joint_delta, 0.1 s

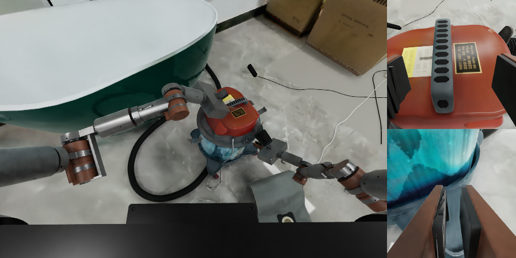R joints -77 77 152 1 76 56 -159, 612 -375 139, 64 56 -53, 66 -75 0, 9. L joints -122 -101 148 -74 -15 47 -9, 622 -140 508, 32 -71 -63, -91 -42 1, 60. Torso joints 180. Base. Camera 155 1 1106, 50 -1 -86, -1 -100 1

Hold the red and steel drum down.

R500500500500500500500499 L498498500505499498500501 B500500500
